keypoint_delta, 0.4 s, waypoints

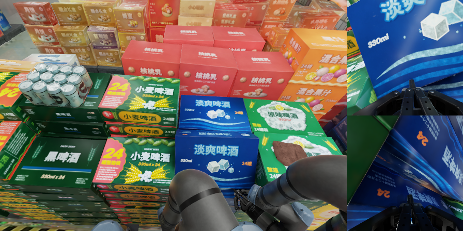R 335 921 323, -44 35 83, -72 41 -56, 0. L 122 888 324, 4 38 92, 93 32 -17, 0. Camera 1857, 2 74 67, 100 -2 0

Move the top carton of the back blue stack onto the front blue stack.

R500492506498493503492498498 L500500500500500500500500500
